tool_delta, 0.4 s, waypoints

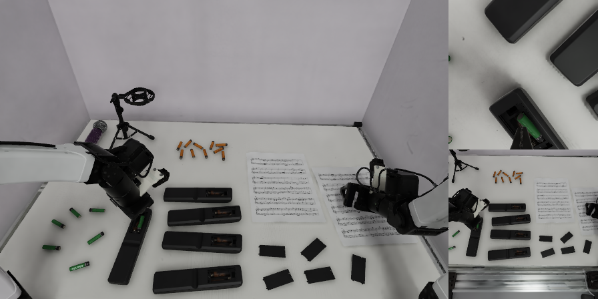R 415 638 549, -4 58 81, -99 -16 6, 94. L -212 609 458, 9 96 27, 75 12 -65, 0. Camera 670, 1 65 76, 100 -2 0

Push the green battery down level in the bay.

R500500500 L502498497503501604500
